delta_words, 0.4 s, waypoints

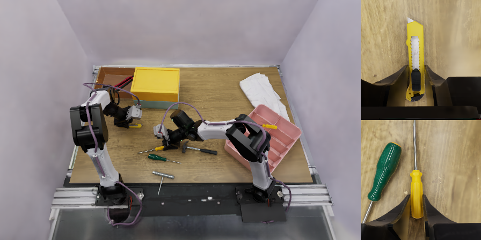R -80 942 391, -80 58 -16, -21 -1 98, 17. L -264 940 514, 52 86 -2, -6 1 -100, 22. Camera 961, 0 87 50, 100 0 0

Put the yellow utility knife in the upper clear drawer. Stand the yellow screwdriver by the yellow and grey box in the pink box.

R right 12 up 12 tipnear 2 cw 2 tipright 5 close 17 L right 6 up 53 near 2 tipnear 1 ccw 7 tipright 2 close 22
